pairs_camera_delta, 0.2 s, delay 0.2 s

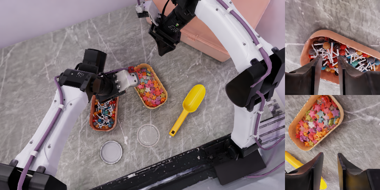R 65 -160 643, -52 35 78, 22 -82 52, 25. L -121 -7 693, 35 6 94, 35 92 -19, 28. Camera 752, -1 -24 -97

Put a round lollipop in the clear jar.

R: position x=+0 y=+0 z=+0 grip=-1 | L: position x=-2 y=+2 z=+8 rotation rx=-1.0 ry=-0.9 rz=-0.3 grip=-15
